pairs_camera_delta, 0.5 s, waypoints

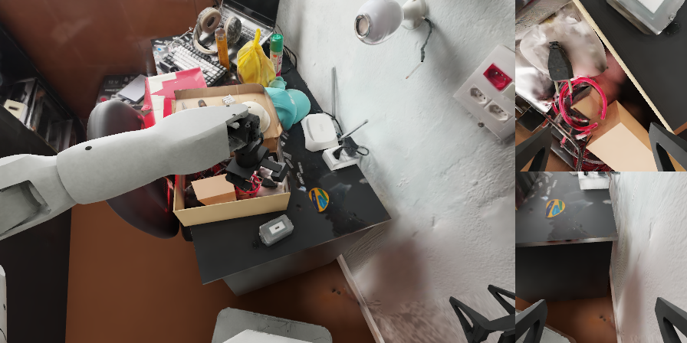R 444 257 519, -20 -39 90, 97 -20 13, 88. L -21 15 704, 6 53 85, -46 77 -44, 79. Base. Head 10 59. Camera 790, 0 -51 -86

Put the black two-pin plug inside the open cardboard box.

R: position x=+0 y=+0 z=+0 grip=+1 | L: position x=-36 y=+23 z=-36 rotation rx=-0.4 ry=+0.3 rz=+0.0 grip=+11 | base forward=+0 left=+0 turn_left=+0.0
